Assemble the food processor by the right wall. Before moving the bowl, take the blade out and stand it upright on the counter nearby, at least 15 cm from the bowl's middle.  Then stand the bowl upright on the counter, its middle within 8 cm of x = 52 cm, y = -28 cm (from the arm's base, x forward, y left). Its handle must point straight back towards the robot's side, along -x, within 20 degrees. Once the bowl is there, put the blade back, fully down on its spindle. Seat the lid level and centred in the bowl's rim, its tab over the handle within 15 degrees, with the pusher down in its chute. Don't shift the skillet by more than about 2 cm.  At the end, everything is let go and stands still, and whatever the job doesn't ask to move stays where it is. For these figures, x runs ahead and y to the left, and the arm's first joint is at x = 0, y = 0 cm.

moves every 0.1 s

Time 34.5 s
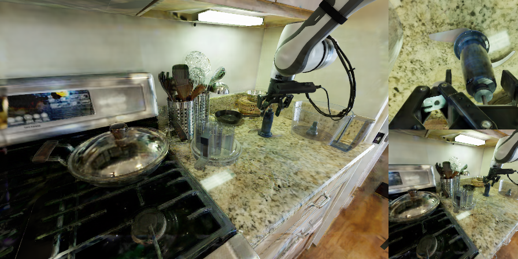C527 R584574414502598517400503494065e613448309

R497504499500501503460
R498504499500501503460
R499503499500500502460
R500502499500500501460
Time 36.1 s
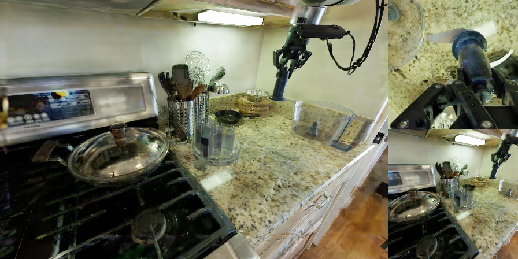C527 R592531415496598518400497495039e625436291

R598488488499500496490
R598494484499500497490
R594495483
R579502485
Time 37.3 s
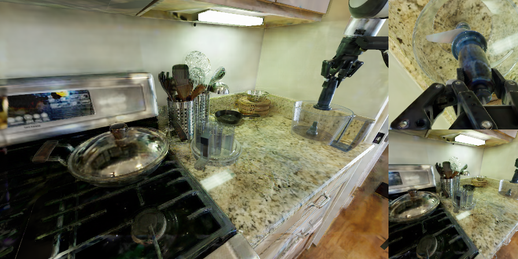C527 R635540409498599517400499495039e634434286

R499492503
R500493502
R501493501
R501495500
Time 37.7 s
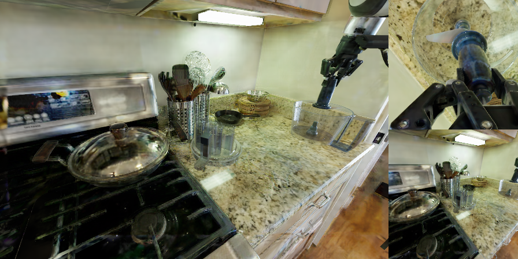C527 R635539410498598518400499494039e634434286

R501497499
hold
hold
hold
hold
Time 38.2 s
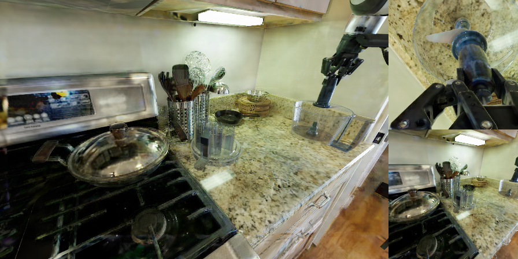C527 R635538410498598518400499495039e634434286

hold
hold
hold
hold
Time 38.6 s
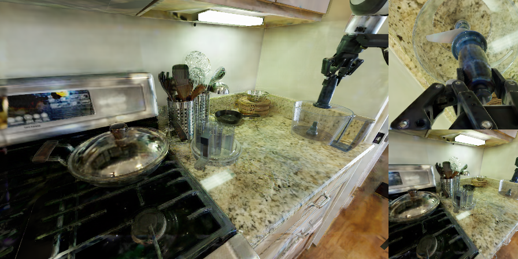C527 R635538410498598517400499495039e634434286

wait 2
R501509501
R501518500
R501531500
R501542501
R501542503
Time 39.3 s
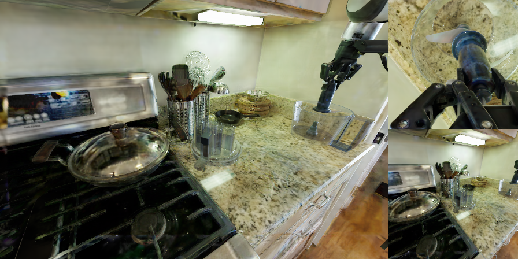C527 R635544409499599516400500495039e633435288

R500538503
R500531504
R500526504
R499524503
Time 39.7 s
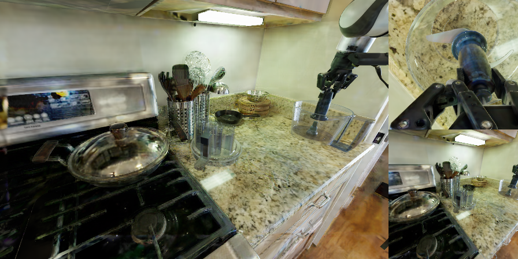C527 R635552409499599515400500496039e632436292

R499523503
R499527502
R499530502
R499534502
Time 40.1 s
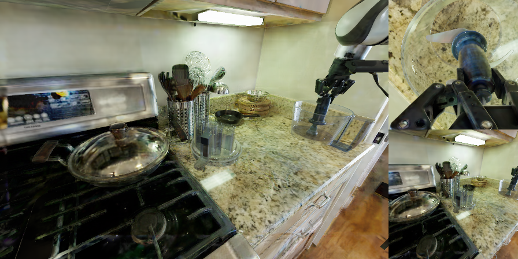C527 R635558409499599515400500496039e631437295

R499536502
R499532502
R500527502
R500521501
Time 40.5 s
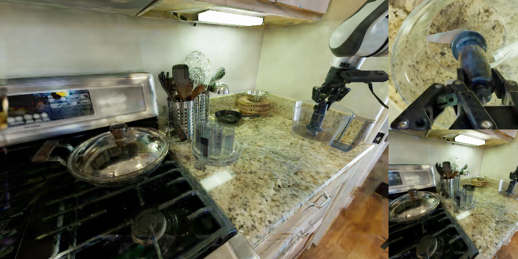C527 R635565410499599516400500496039e629439299

R501517500
R501512500
R501510500
R501508500
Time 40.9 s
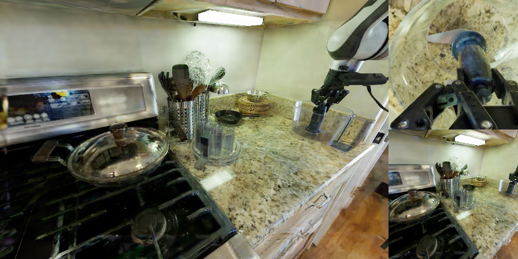C527 R635567410499599516400500496039e629440301

R501508500
R501508500
R501508500
R501507499
R501505499
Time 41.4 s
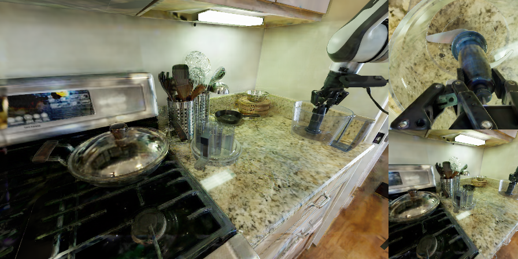C527 R635568410499599517400499495039e629440301

R501503499
R501503499
R501503499
R500503499
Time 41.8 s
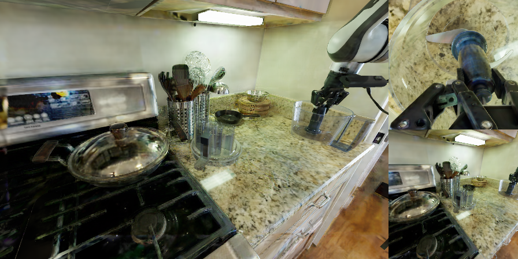C527 R635568410498598517400499495039e629440301

R500503499
R500503499
R500503499
R500503499
R500503499
R500503499
R500502499500501499527
R500502499500501499527
R500502499500501499527
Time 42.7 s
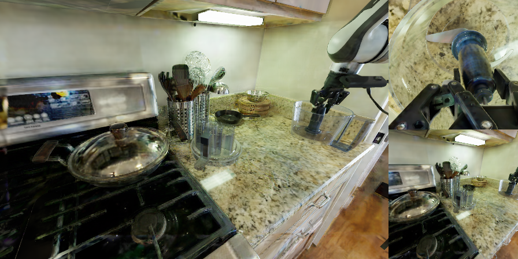C527 R635568410498598518400499495047e629440301

R500502498499501499519
R500491499499501499509
R500481500
R500457500
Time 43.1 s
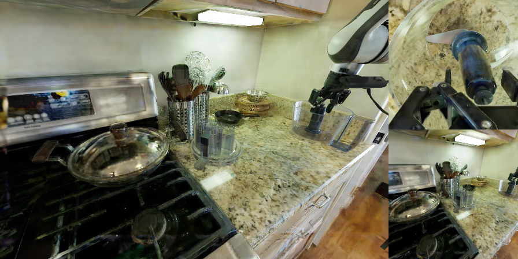C527 R635568410499598518400500495066e629440301

R500435499
R485426491498509500522
R471426482497517500522
R449450472496528500518
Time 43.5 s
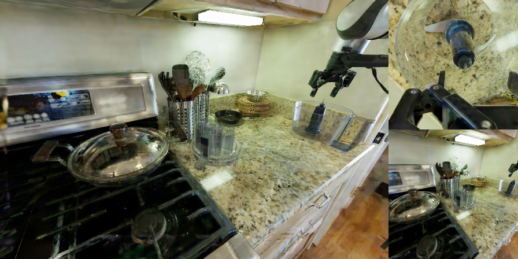C527 R630550410500598518400499505084e631436291

R435473465495536500508
R427493462494541500500
R426503460494543500500
R429506460494545500500
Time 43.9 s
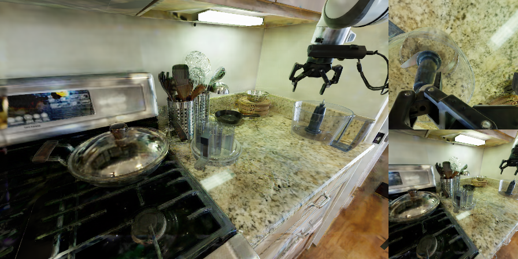C527 R605547400503599513410497543088e629434286

R432504461495545500500
R433504463495545500500
R433505465495545499500
R432506468495546499500
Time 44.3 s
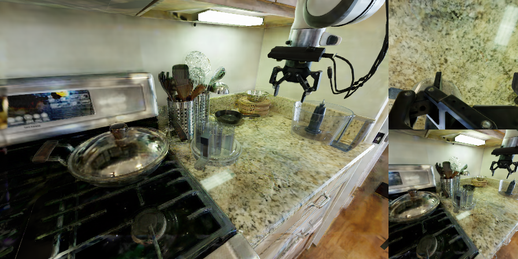C527 R582549388504600507438497578088e625435285

R430507471496546500500
R427508472496546501500
R425509472496546502500
R424510472496546502500
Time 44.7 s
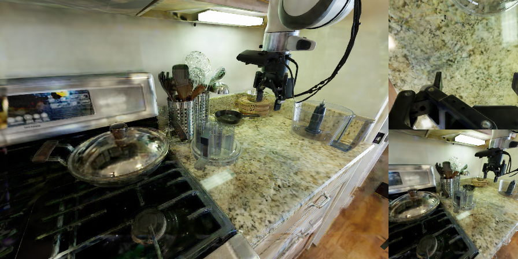C527 R559553379503600504478497598088e618436287

R423511472496546502500
R425512472496545502500
R426512473497544502500
R435510478497539501500
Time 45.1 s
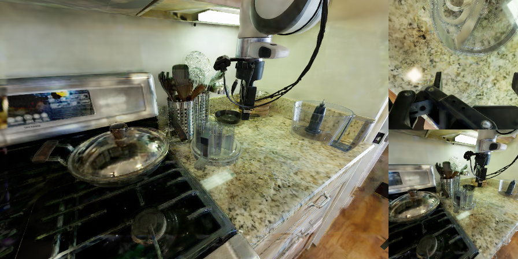C527 R537557369501600501522498598088e610439290

R443508483498534501500
R458505491498525501500
R470503496499518500500
R483501500499511500500
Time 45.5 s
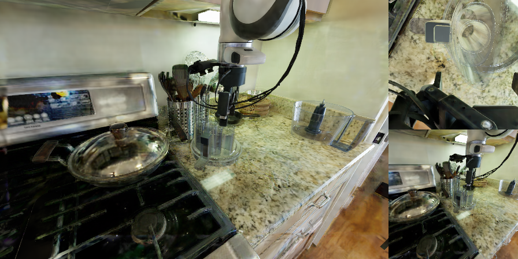C527 R525559364500600501544500590088e605442291

R490499503499507500500
R495497504499505500500
R497496504499503500500
R497496504
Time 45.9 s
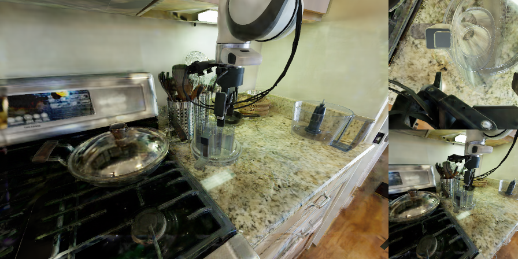C527 R524559364499600500547500588088e603442291

R496497503
R497498501
R498499500
hold
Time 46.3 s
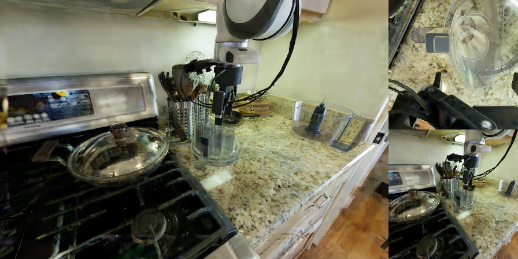C527 R522559365499600500548500588088e602443291

hold
hold
hold
hold
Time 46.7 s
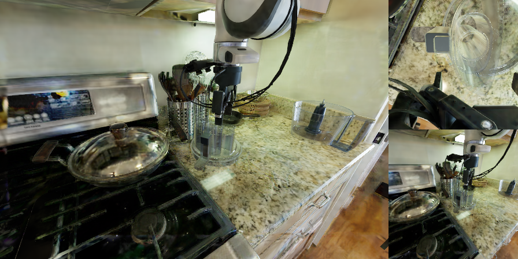C527 R523559365500600500548500587088e602443291

hold
R500507500
R500514501500499500500
R499523501
R498529503501498500500
R497530504
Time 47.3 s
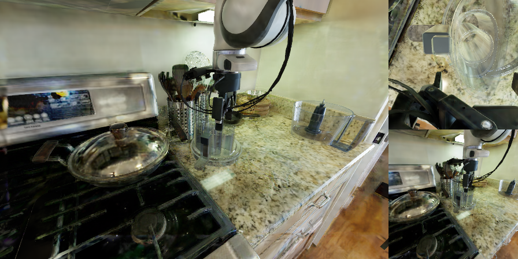C527 R523564365502600498549501587088e600444292

R497529503502497501500e482509500
R497525503502497502500e483508497
R497521502502497502500
R497514501502497502500
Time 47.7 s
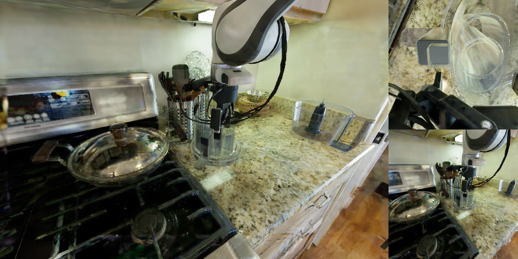C527 R522572365502600499548500588088e595447293

R499508502502498502500
R500504503501498502500
R500502503501498502500e495500492
R500501503501498502460e494500490
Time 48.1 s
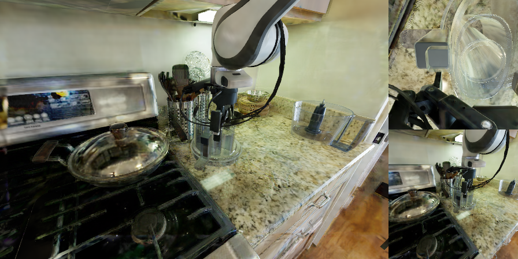C527 R522573365502600498549501587088e594448293

R500501502502497502460
R499502500502498501460
R501502500501499501460
R503501500500499501460
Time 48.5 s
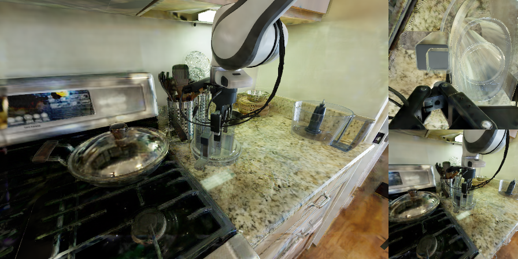C527 R522573366501600500547500588065e592448290

R503501500500499501460e495500492
R503493499500500500460e497498489
R502485498
R506468497
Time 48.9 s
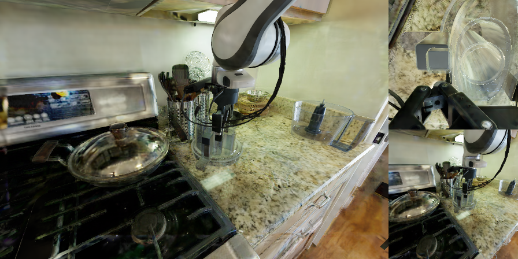C527 R523572366501600500546499589065e592447288

R511452497499499500490
R529437503499496501490
R546425508499491501490
R562420512500488501490
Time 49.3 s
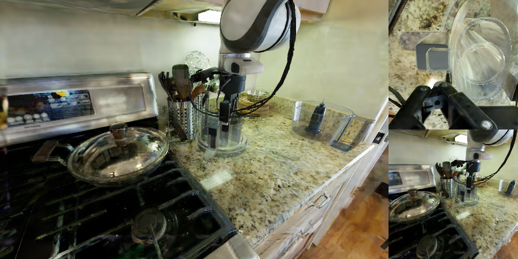C527 R529563368501600500542499591065e598444286

R571420513499486501490
R574422513499485501490
R574424513499484501490
R574426514500484501490
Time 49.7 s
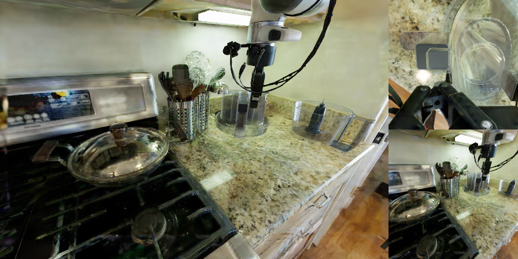C527 R550546375501600499528500596065e614436284

R573427514500484501490
R575431515501483501490
R577434516501483501490
R580442518501482501490
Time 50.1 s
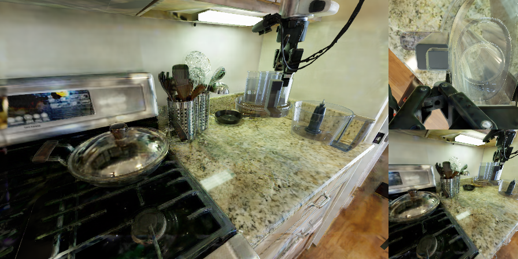C527 R572531381500600499511501599065e628433281

R583449520501482501490
R586460521502481500490
R588468523502481500490
R588476523502481499490
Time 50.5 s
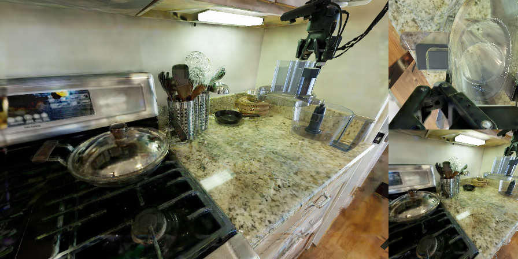C527 R593525387499600499494501600065e637433279

R588481523501481499490
R587483523501481499490
R587483524502481499490
R586482528502481498490
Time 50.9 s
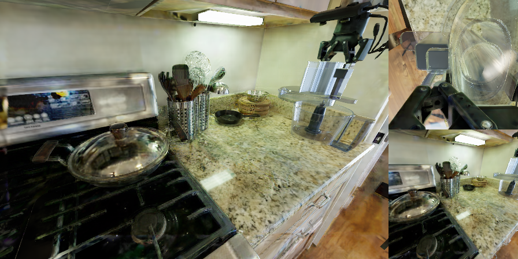C527 R622527393498600498472502596065e642433279

R586481532503481498490
R574489532503484498490
R562499531503487497490
R539510525502492496490
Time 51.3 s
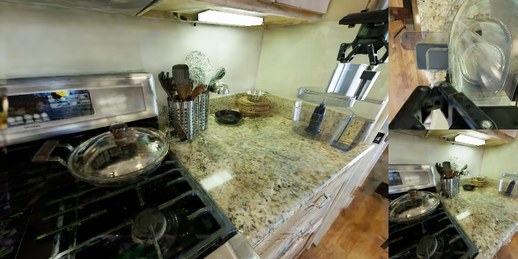C527 R644529398496600499456499590065e640434283

R521518520501495496490
R508515516501498496490
R504512512501500497490
R504502510
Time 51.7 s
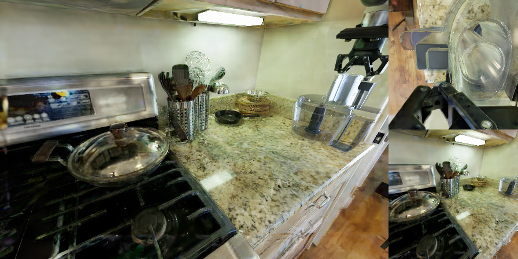C527 R647538401499600499453501588065e632435288

R504493509
R504490507
R504490507
R504490507
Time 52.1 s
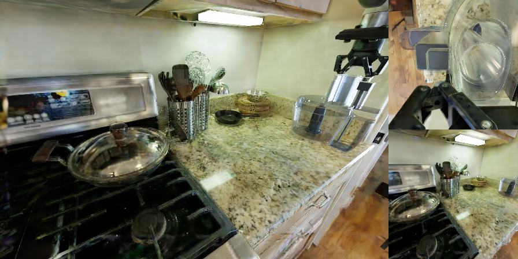C527 R647538401499600499453500588065e632435289

R504490507
R502490506
R500491505
R499493503
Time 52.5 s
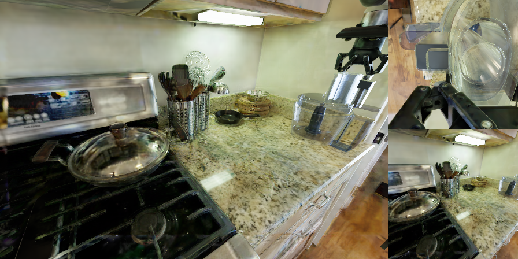C527 R648536403500600501454499589065e632435289

R499495500
R499498498
R500499496
R500500497
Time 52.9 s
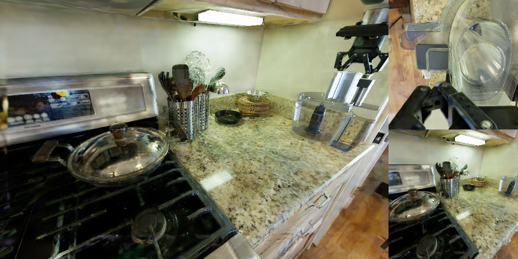C527 R648535403500600501454499589065e631435289

R500500497
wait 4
R499501500
R498503500
R498505500
R499508500
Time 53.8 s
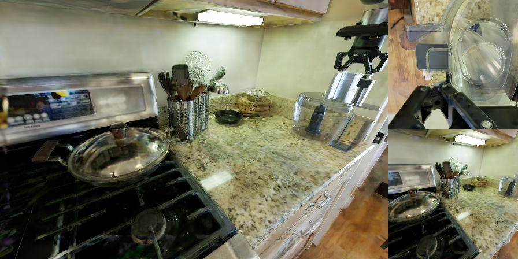C527 R648536403500600500453500588065e631435289

R499510500
R499512500
R499512501
R499513501
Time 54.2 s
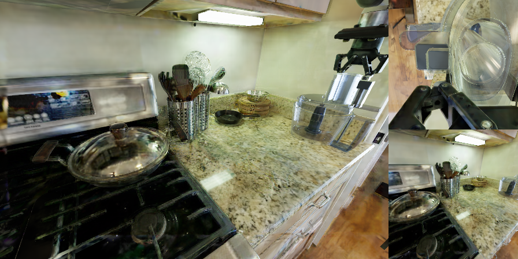C527 R648537402501600499454502589065e630435290

R499511501
R499509501
R498508502
R498507502
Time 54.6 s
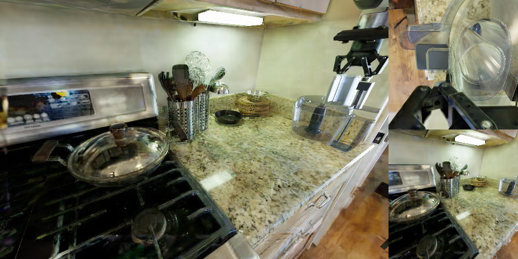C527 R648538402501600498454502589065e629436290

R498507502
R498507502
R499506502
R500504501
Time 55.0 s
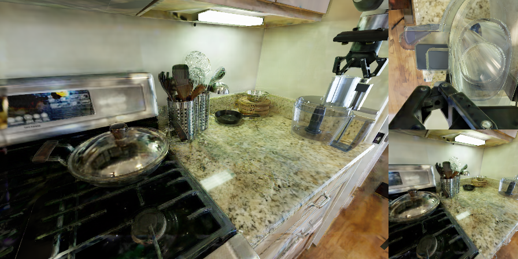C527 R648539403500600499454501589065e629436290

R500502501
hold
hold
hold
